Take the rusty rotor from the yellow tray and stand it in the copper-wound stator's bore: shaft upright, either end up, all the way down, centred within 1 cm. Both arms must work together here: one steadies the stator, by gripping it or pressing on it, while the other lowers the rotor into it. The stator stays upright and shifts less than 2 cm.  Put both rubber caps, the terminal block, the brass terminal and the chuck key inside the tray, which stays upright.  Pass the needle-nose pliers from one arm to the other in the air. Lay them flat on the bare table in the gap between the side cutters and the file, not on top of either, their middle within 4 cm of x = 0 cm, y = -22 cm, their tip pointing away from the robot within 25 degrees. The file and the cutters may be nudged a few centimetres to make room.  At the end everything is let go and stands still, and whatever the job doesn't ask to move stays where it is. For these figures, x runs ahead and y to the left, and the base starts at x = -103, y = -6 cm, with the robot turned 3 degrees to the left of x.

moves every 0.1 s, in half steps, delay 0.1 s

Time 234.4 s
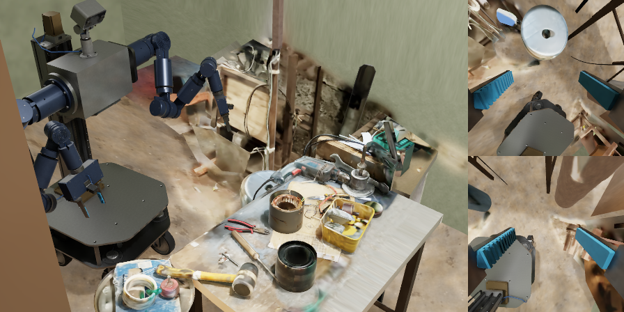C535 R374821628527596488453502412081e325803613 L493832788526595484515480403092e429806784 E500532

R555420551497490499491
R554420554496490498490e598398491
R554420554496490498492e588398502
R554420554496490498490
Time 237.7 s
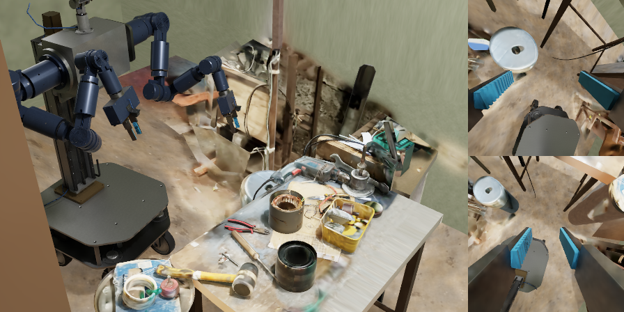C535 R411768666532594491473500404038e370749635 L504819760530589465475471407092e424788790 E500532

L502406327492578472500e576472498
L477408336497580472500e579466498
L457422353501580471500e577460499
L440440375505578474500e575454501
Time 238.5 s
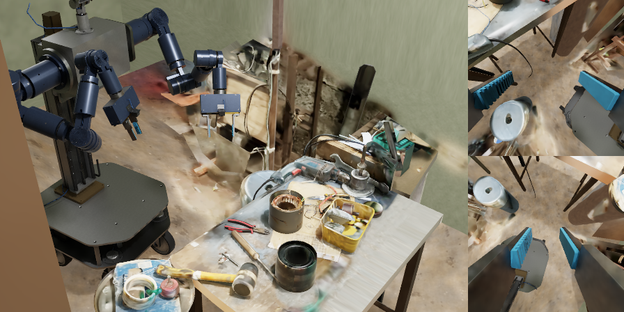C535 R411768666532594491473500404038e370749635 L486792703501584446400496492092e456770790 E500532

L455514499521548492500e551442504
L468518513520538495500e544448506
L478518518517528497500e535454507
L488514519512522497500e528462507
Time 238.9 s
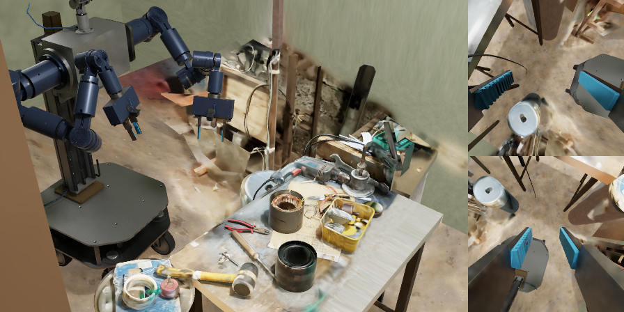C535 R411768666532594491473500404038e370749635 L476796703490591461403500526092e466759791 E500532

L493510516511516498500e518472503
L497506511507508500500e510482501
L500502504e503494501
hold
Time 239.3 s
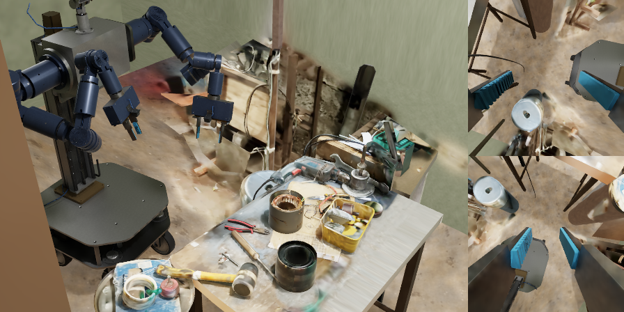C535 R411768666532594491473500404038e370749635 L475798706487594468406499535092e469754792 E500533

hold
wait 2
E525631
E525631
E509584
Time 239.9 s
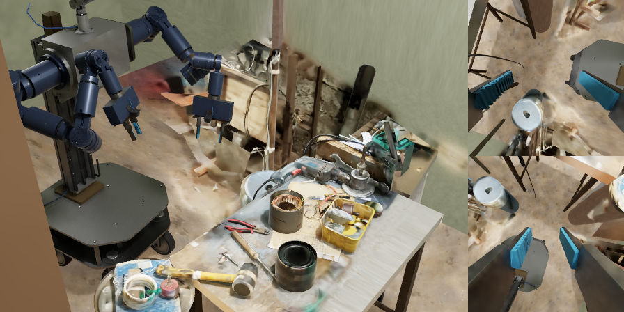C535 R411768666532594491473500404038e370749635 L475798706487594468406499535092e470753792 E503543

E501522
hold
hold
B505500501
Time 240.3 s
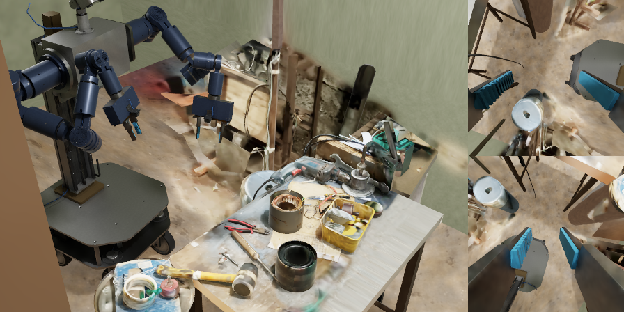C535 R411768666532594491473500404038e371749635 L475798706487594468406499535092e470753792 E505558

B510499501
B515499501
B518499501
B519498501
B519498501
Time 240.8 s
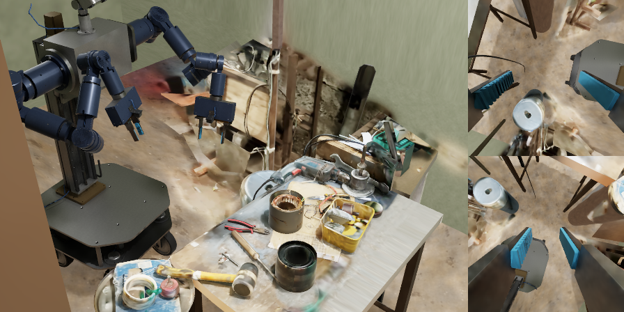C535 R414768664532594491473500404038e373749634 L477798705487594468406499535092e472753791 E505558

B520498501
B520498502
B520497502
B520497502
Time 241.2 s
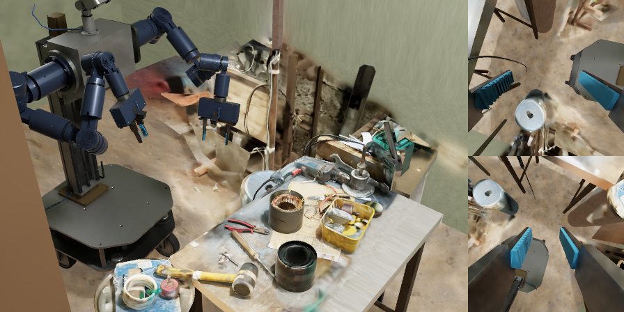C535 R418768662533594491473500404038e377749631 L482798703487594468406499535092e476753788 E505558

B520497501
B519497501
B519497501
B519497501
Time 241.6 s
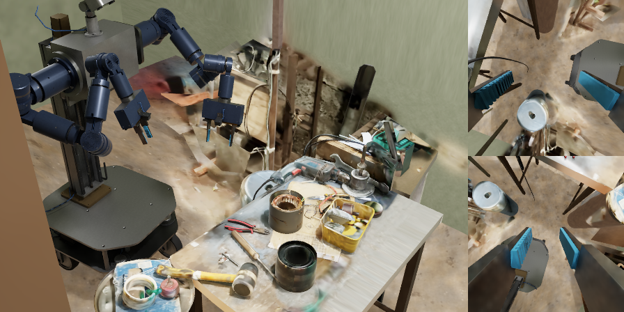C535 R423768659533594491473500404038e382749628 L486798700487594468406499535092e481753785 E505558

B520498502
B520498502
B520498502
B520497502
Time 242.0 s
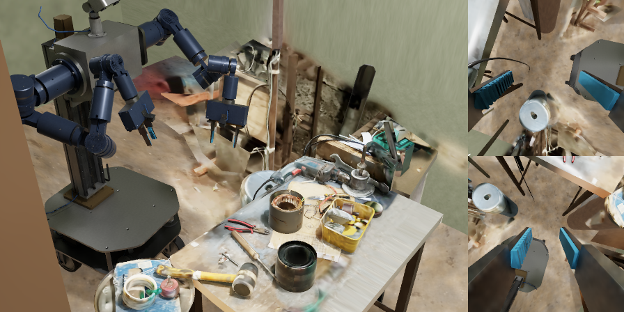C535 R426768657533594491473500404038e386749626 L490798698487594468406499535092e484753783 E505558

B520497501
B520497501
B520497501
B519497502
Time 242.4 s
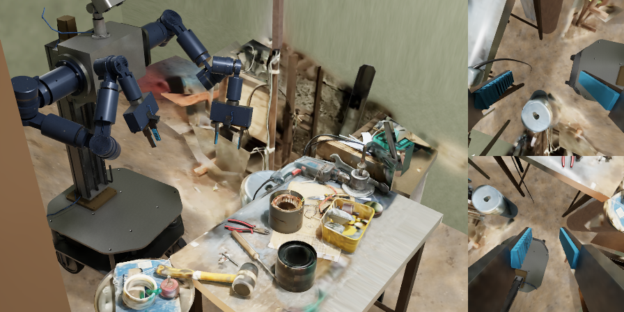C535 R431768654533594491474500404038e391749623 L495798695487594468406499534092e489753780 E505558

B519497502
B519497502
B519498501
B520498501
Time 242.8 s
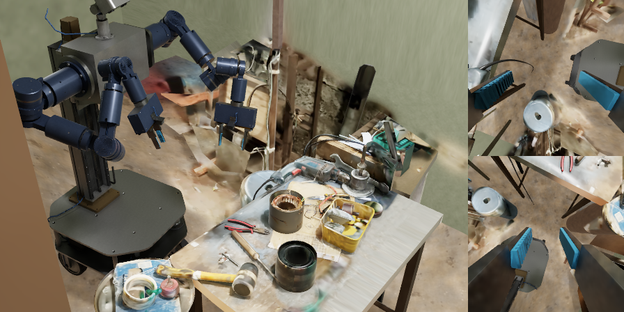C535 R435768651533594491474500403038e395749620 L498798693487594468406499534092e492753778 E505558

B520498501
B520497502
B520497502
B520497502
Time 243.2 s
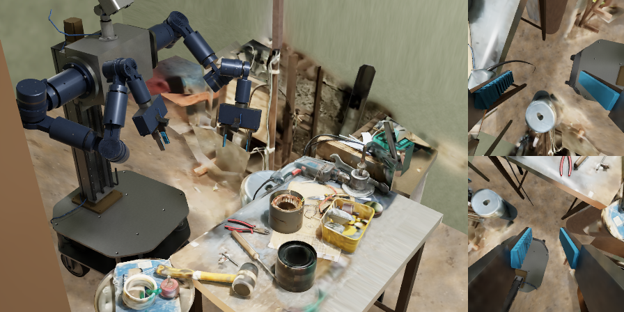C535 R439768649533594491474500403038e399749618 L502798690487594468406499534092e496753776 E505558

B520497501
B519497501
B519497501
B519498502
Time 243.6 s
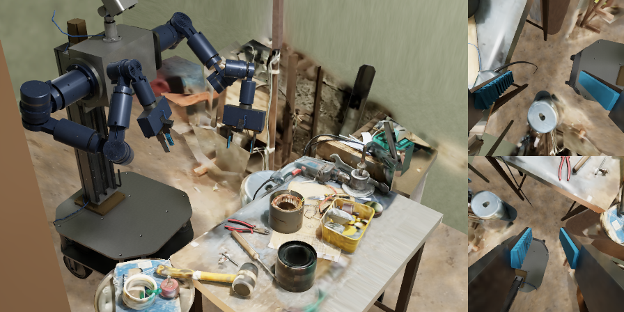C535 R444768646533594491474500403038e404749615 L507798687488594468406499534092e501753773 E505558

B520498502
B520498502
B520497501
B520497501
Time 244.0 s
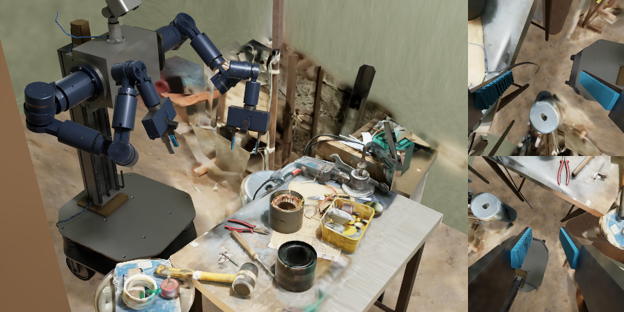C535 R448768644533594491474500403038e408749613 L511798686488594468406499533092e504753771 E505558

B520497501
B519497501
B519497502
B519497502
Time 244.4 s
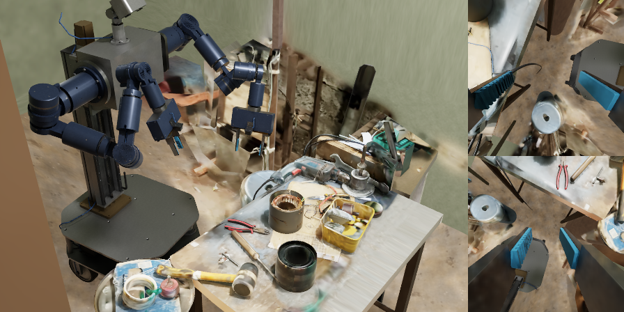C535 R452768641533594492475500403038e412749610 L515798683488594468406499533092e508753769 E505558

B519497502
B520498501
B520498501
B520498502
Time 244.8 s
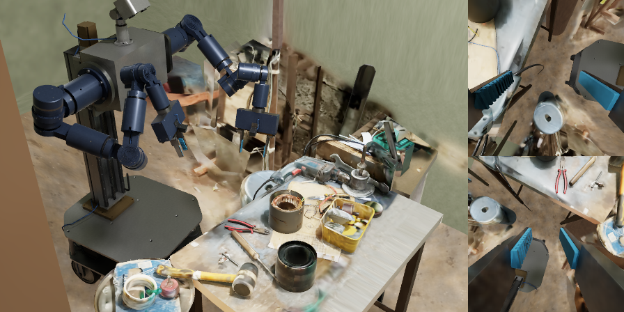C535 R456768639533594492475500403038e416749607 L519798681488594468406499533092e512753766 E505558

B520497502
B520497502
B520497501
B520497501
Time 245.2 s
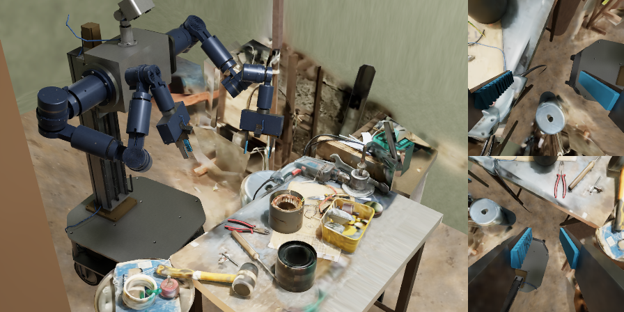C535 R461768636533594492475500403038e421749605 L523798678488594468406499533092e516753764 E505558

B519497501
B519497502
B519498502
B520498501
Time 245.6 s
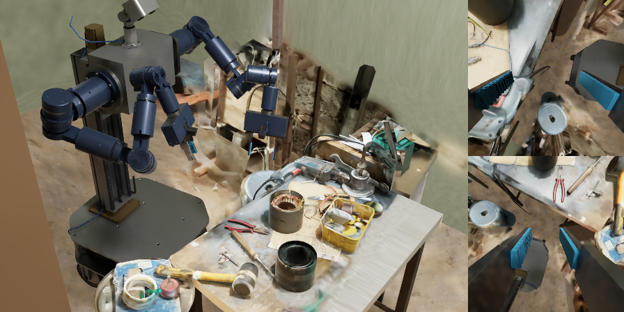C535 R465768633533594492475500403038e426749602 L528798676488594468405499532092e521753761 E505558

B520498501
B520497501
B520497502
B520497502
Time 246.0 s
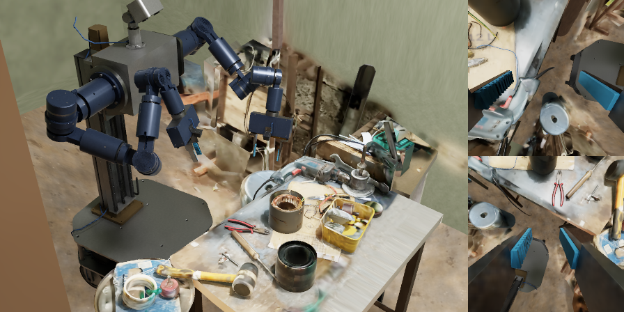C535 R469768631533594492476500403038e430749599 L532798674488594467405499532092e524753759 E505558

B520497502
B519497501
B519498501
B519498501
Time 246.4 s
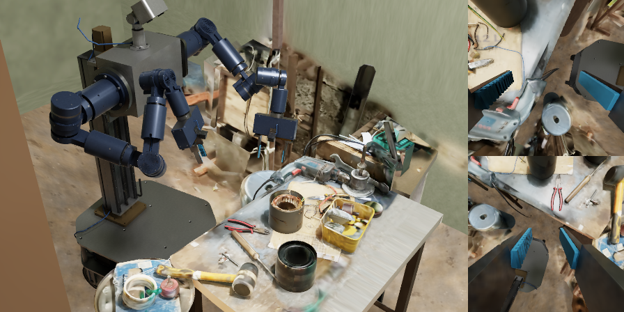C535 R474768628533594492476500403038e435749596 L537798671488594467405499532092e529753756 E505558

B519498502
B520497502
B520497502
B520497501
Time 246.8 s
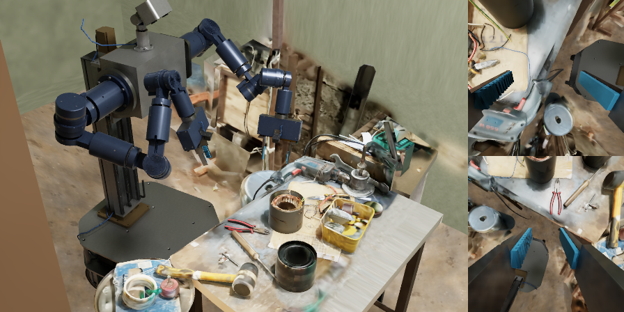C535 R479768626533594492476500403038e439749594 L541798669488594467405499532092e533753754 E505558

B520497501
B520497501
B519498502
B519498502
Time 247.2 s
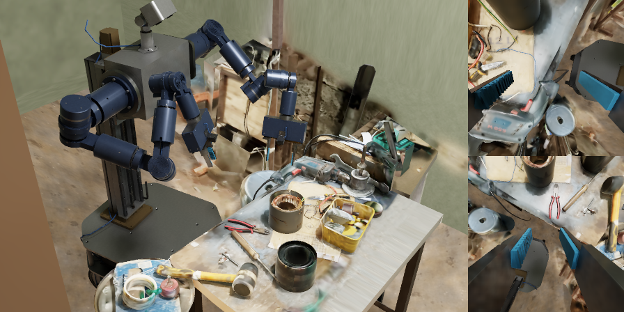C535 R482768624533594492476500403038e443749592 L545798667488594467405499532092e536753752 E505558

B519498502
B520497501
B520497501
B520497501
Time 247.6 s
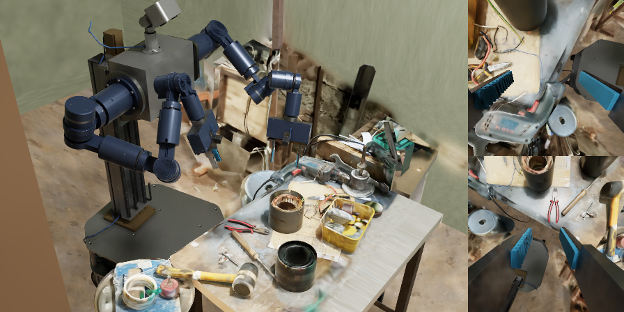C535 R487768621533594492477500403038e447749589 L549798664488594467405499531092e540753750 E505558

B520497502
B520497502
B519498502
B519498501
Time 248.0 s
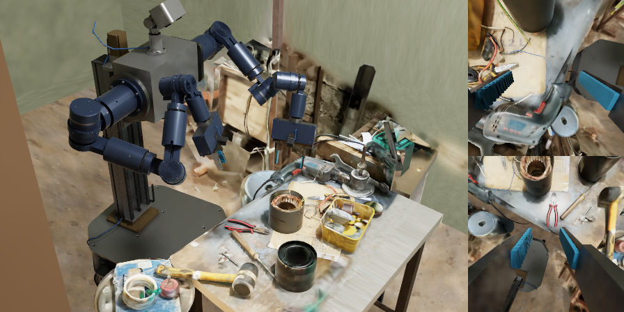C535 R492768618533594492477500403038e452749586 L554798662488594467405499531092e545753747 E505558

B519498501
B520497501
B520497502
B520497502
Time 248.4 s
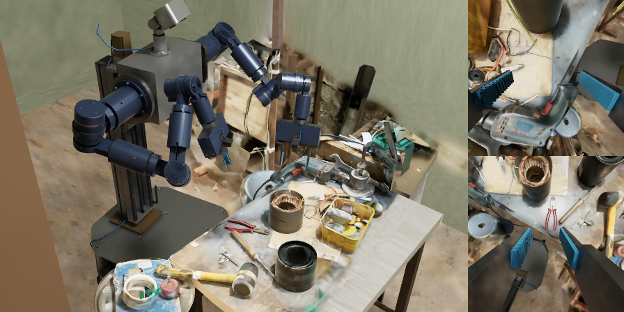C535 R495768616533594492477500403038e456749584 L557798660488594467405499531092e548753745 E505558

B520497502
B519497501
B519498501
B519498501
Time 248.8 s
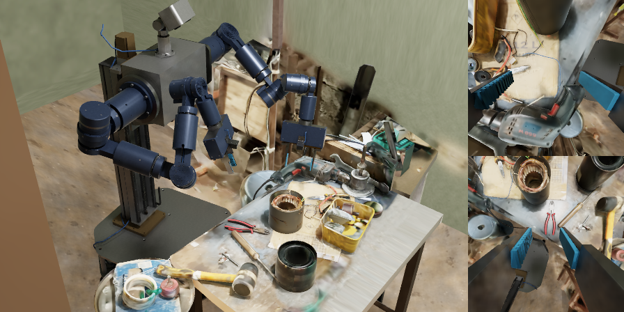C535 R500768613533594492477500403038e461749581 L562798657489594467405499531092e553753742 E505558

B520498501
B520498502
B520497502
B520497502
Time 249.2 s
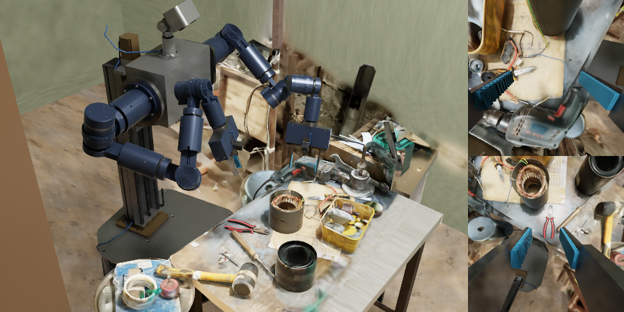C535 R504768611533594492477500403038e465749579 L566798655489594467405499530092e556753740 E505558

B520497501
B520497501
B519498501
B519498502
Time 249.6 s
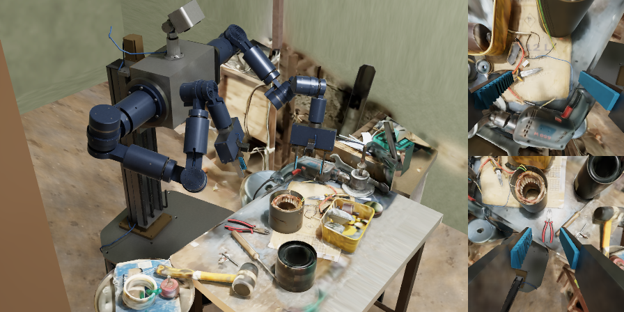C535 R509768609533594493478500403038e470749576 L570798653489594467405499530092e561753738 E505558

B519498502
B519498502
B520497501
B520497501
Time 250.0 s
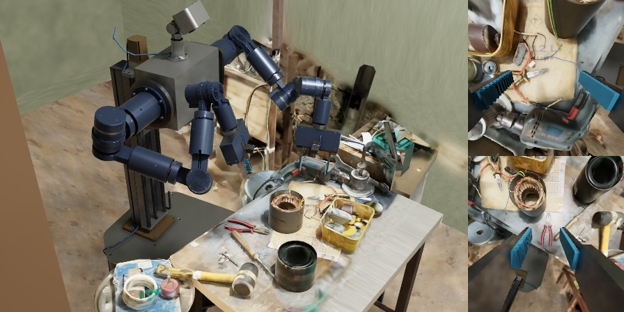C535 R513768606533594493478500402038e475749574 L575798650489594467405499530092e565753736 E505558

B520497501
B520497501
B520498502
B519498502
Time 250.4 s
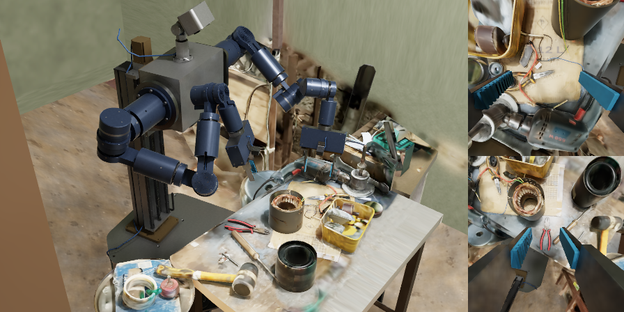C535 R518768604533594493478500402037e479749571 L579798648489594467405499530092e569753733 E505558

B519498501
B519498501
B520498502
B520498502
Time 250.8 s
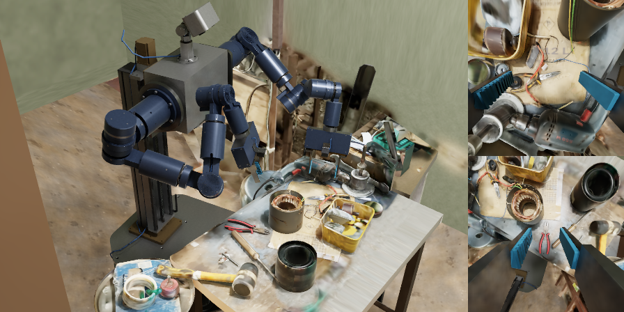C535 R522768602533594493478500402037e483749569 L583798646489594467404499530092e573753731 E505558

B520498501
B520498501
B520498501
B519498502
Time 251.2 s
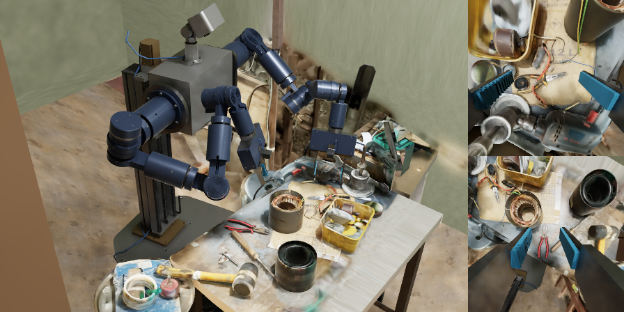C535 R526768599533594493479500402037e487749567 L587798644489594467404499529092e577753729 E505558

B519498502
B519498501
B520498501
B520498501
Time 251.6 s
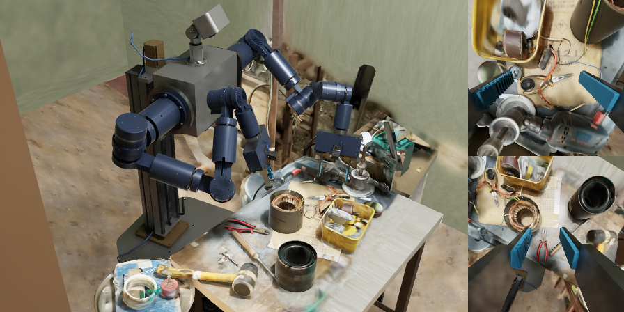C535 R531768597533594493479500402037e493749564 L592798641489594467404499529092e581753727 E505558

B520498502
B520498502
B515498501
B509498501
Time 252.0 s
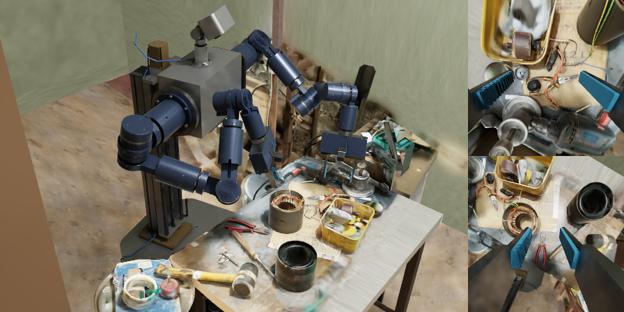C535 R535768595533594493479500402037e496749562 L596798639489594467404499529092e585753725 E505558

B505499501
hold
hold
hold
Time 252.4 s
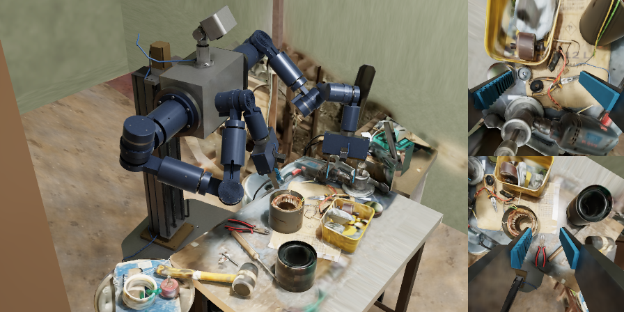C535 R536768594533594493479500402037e498749561 L597798639489594467404499529092e586753724 E505558

hold
L506502489500502500478
L513504479497502499478
L514504477497502499494
L514504477
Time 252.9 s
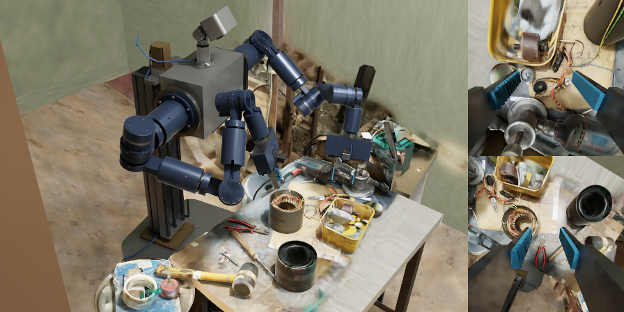C535 R536768594533594493479500402037e498749561 L600799636489594467405500530072e586751722 E505558

L514504477498502501500
L514504477498504501500
L507502486
L505504485498502501483
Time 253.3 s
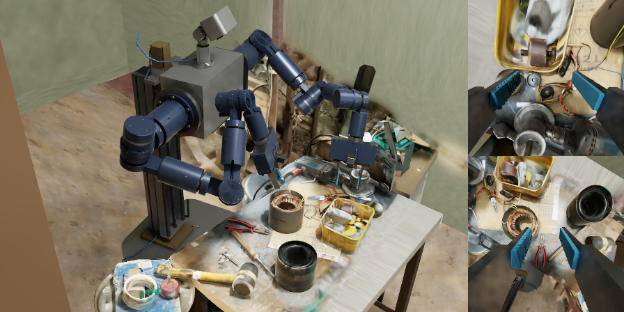C535 R536768594533594493479500402037e498749561 L603800633489594466405500531072e585748719 E505558

L509512479498502501483
L510512476498502501495
L510512478
L510512478
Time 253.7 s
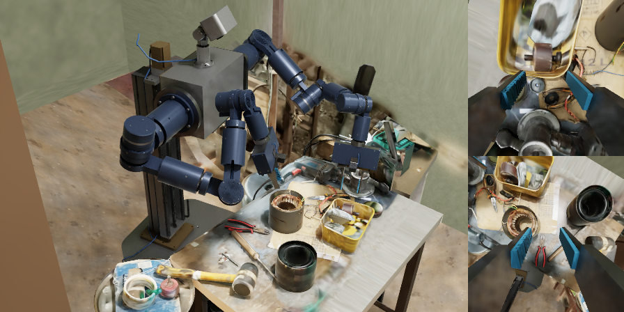C535 R536768594533594493479500402037e498749561 L605803628488593466406500533056e584745715 E505558

L507508482498502501500
L501512487
L499520487
L497524488
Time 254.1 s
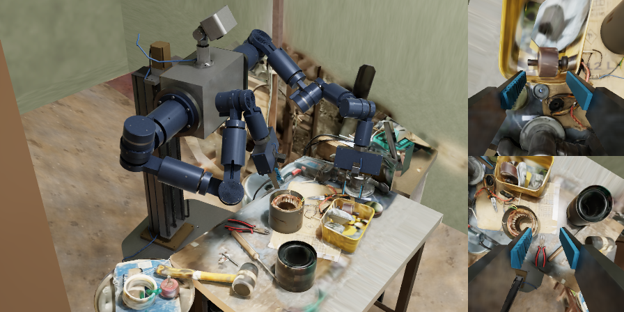C535 R536768594533594493479500402037e498749561 L606806624487593465406499534056e582742712 E505558

L497524488
L497524488
L496524491
L497520493
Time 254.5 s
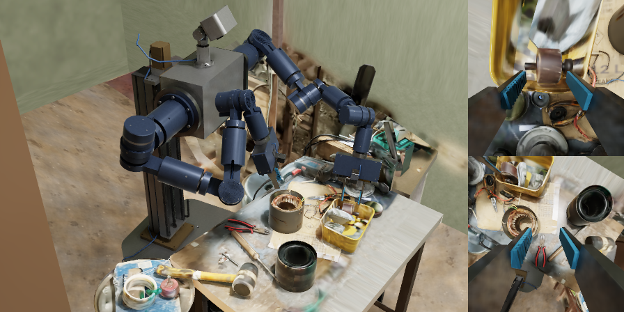C535 R536768594533594493479500402037e498749561 L605811622487593464406499534056e580742709 E505558

L499518492
L496520491
L498512494500500500460
L499502498500500500460
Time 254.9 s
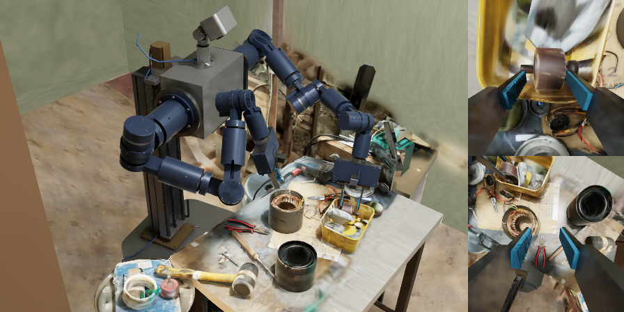C535 R536768594533594493479500402037e498749561 L605815621486593465406499534047e579742707 E505558

L500498500500500500464
L500500500500500500464
L500500500500500500464
L505496496
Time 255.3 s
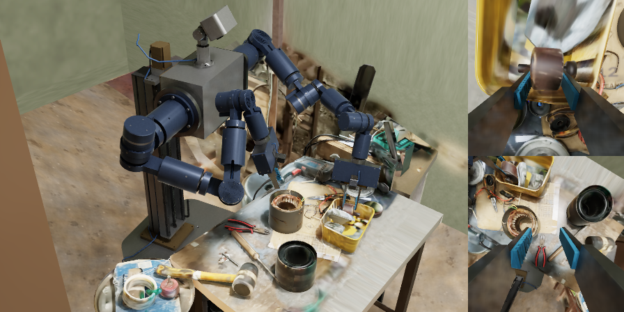C535 R536768594533594493479500402037e498749561 L605815621486593465406499534038e578739706 E505558

L510492492
L511486489
L508480488
L504472490
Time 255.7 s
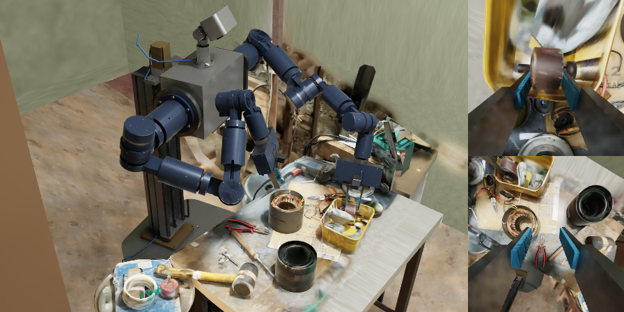C535 R536768594533594493479500402037e498749561 L607814620487593465406499534038e576733703 E505558

L502468495
L501462497
L501456497
L499446498
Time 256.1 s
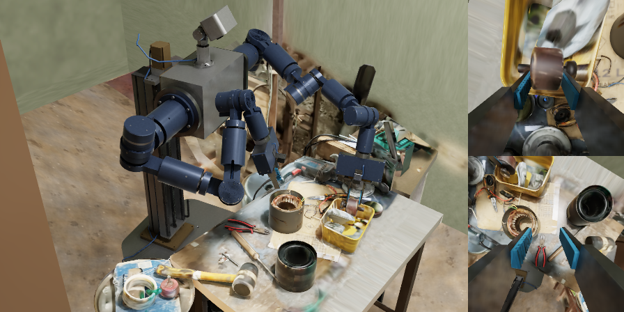C535 R536768594533594493479500402037e498749561 L607806619487593465406500534038e576726701 E505558

L499440498
L502434499
L502430499
L501460497
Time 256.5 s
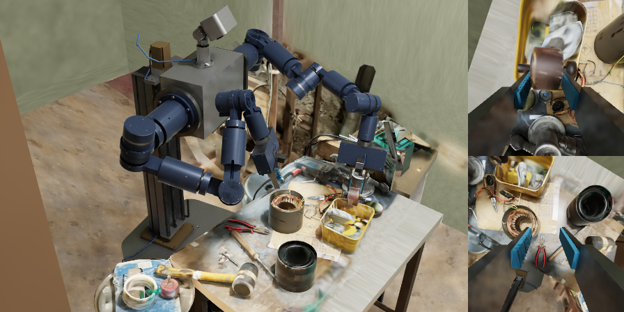C535 R536768594533594493479500402037e498749561 L607794619486593465406499535038e576721701 E505558

L500492500
hold
hold
hold
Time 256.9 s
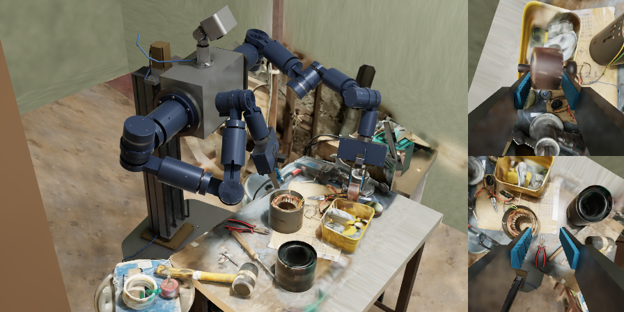C535 R536768594533594493479500402037e498749561 L606791618487593465406500535038e577722702 E505558

L491494499494504490490
L480488500488506481490
L473500507488508481490e530618555
L475500508488508481490e511586541
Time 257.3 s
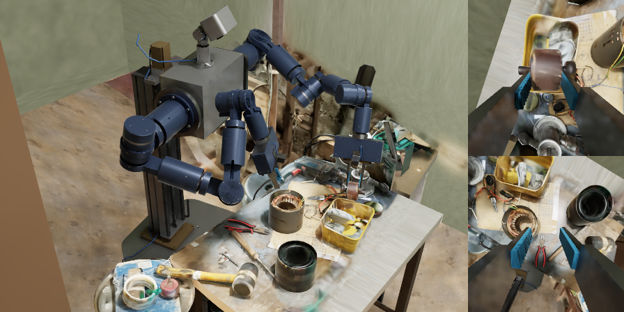C535 R536768594533594493479500402037e498749561 L604788617493591460408509537037e582736709 E505558

L477492503485506480490
L481496501488504481490
L481496501488506481490
L478492500487506479490
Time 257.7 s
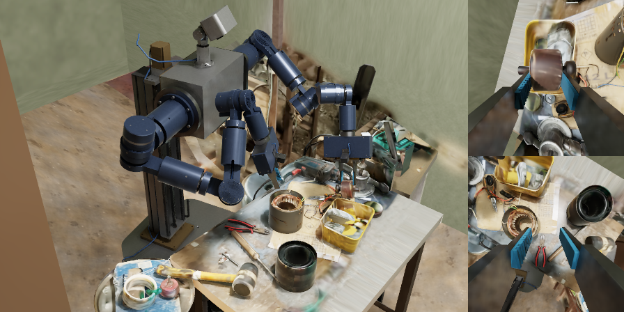C535 R536768594533594493479500402037e498749561 L599787619504587451412526539037e583750717 E505558

L481492501489506483490
L478494500489506483490
L477494501486506482490
L477496501488506481490e475552513
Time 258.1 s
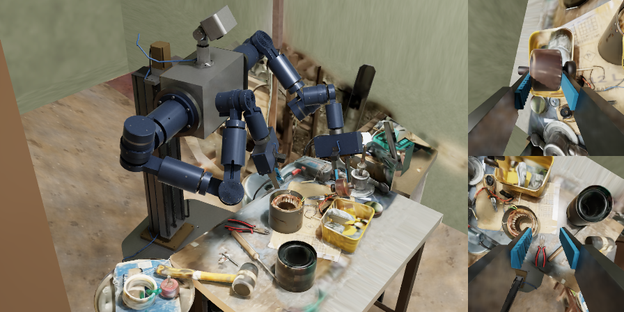C535 R536768594533594493479500402037e498749561 L594785619514581443419542540037e582759722 E505558

L478496500489504483490e467556505
L474498500487504484490
L472498501488506481490
L483500501494504490490
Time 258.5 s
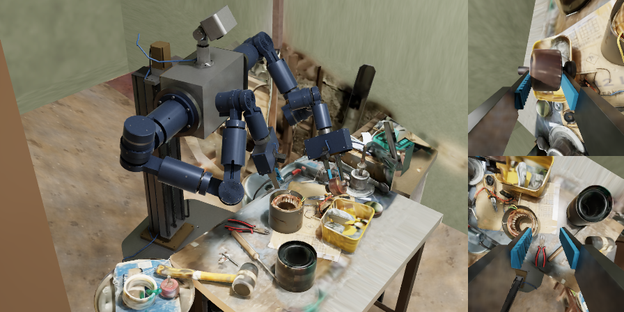C535 R536768594533594493479500402037e498749561 L589784619522572434427557538037e577769725 E505558

R504502509 L485498500492504490490e458544498
R508502518502500499500 L476496499489504485490e444560502
R509502522 L470502500489504485490
R507502517 L480500500491504489490
